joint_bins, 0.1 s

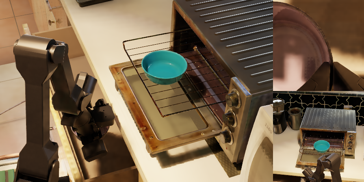R joints 61 107 28 12 6 56, 159 250 -77, 28 28 -92, 11 -96 -27, 1. Camera 73 -652 902, 17 73 -67, 97 -23 0

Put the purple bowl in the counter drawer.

128 134 128 134 128 128 0
